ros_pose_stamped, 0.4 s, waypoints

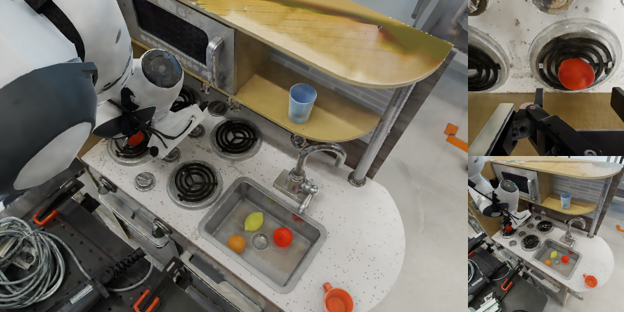R 558 207 89, 1 45 -89, -100 -3 -3, 72. Camera 269 -331 849, 42 34 -84, 64 -77 0
pose: {position: {x: 0.5585, y: 0.2073, z: 0.0885}, orientation: {x: -0.700, y: 0.675, z: 0.157, w: 0.172}}
gripper: {position: 0.0721}

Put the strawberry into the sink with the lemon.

pose: {position: {x: 0.5549, y: 0.2184, z: 0.0579}, orientation: {x: -0.707, y: 0.670, z: 0.163, w: 0.156}}
gripper: {position: 0.0719}
